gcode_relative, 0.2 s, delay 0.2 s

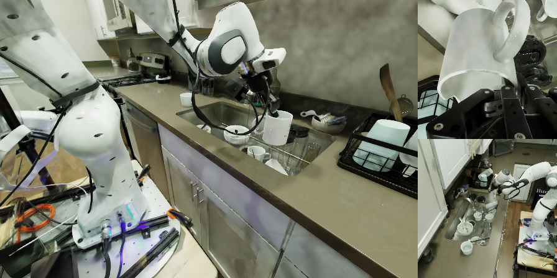R 503 -204 135, 45 -26 -85, 49 87 0, 9. Camera -21 -494 348, 54 68 -49, 78 -63 -1

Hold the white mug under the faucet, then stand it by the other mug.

G91 G1 X18.0 Y49.6 Z-20.7 A-0.2 B-0.1 C6.4 S0.2
